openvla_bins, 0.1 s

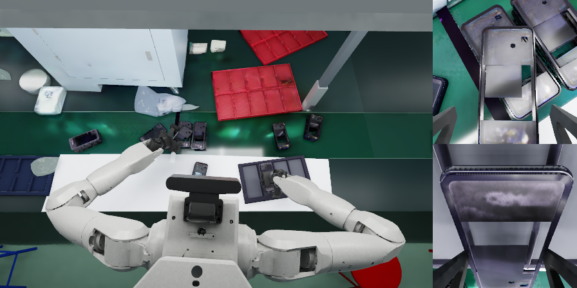R 285 178 1382, -5 10 99, -99 13 -6, 72. L -230 -23 1411, 29 -17 94, 83 54 -16, 89. Camera 1413, 2 -36 -93

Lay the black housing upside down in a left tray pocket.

129 129 131 128 128 128 177 127 128 130 128 128 128 254
